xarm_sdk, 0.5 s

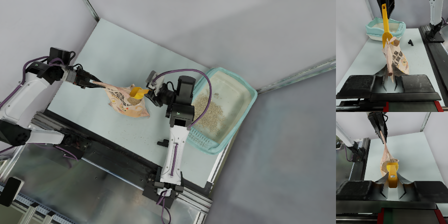R 412 -35 311, -1 95 -32, 99 -3 -11, 21. L 362 188 252, 17 -98 -12, -98 -16 -11, 11. Camera 313 -176 907, 11 4 -99, 44 -90 1
right.set_servo_cartesian([412.5, -35.0, 311.3, -161.2, -70.0, 70.6])
right.set_gripper_position(207)
left.set_servo_cartesian([361.6, 187.8, 251.9, -137.7, -80.9, -122.7])
left.set_gripper_position(110)

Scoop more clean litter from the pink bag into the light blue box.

right.set_servo_cartesian([377.8, -74.7, 352.3, -179.1, -67.0, 79.8])
right.set_gripper_position(0)
left.set_servo_cartesian([360.5, 185.3, 253.1, -135.2, -79.6, -125.3])
left.set_gripper_position(0)
